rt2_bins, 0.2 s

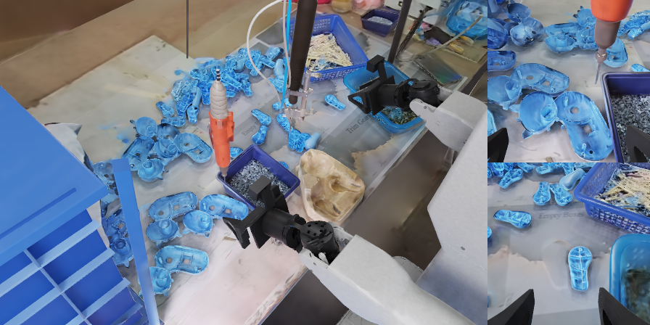R 475 -253 112, 85 -8 -52, -9 -100 1, 48. L 441 250 137, 93 2 -38, 2 -100 -1, 89. Camera 86 615 927, 43 -45 -78, -73 -69 0

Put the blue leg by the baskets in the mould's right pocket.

0 155 125 112 132 152 111 112 128 128 128 128 128 128 2
